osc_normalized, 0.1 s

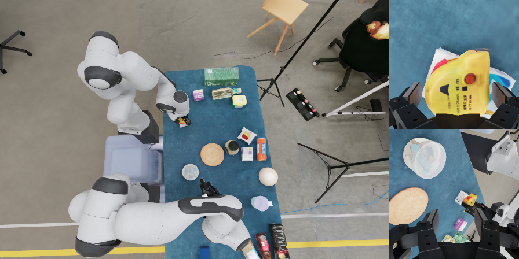R 415 -192 266, -33 69 -64, -64 34 69, 46. L 307 237 54, -1 1 -100, -56 83 1, 85. Camera 357 -209 1258, 2 29 -96, 100 -6 0

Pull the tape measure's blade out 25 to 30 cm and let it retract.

[0.000, 0.000, 0.000, 0.000, 0.000, 0.000, -0.08, 0.000, 0.000, 0.000, 0.000, 0.000, 0.000, -1.00]
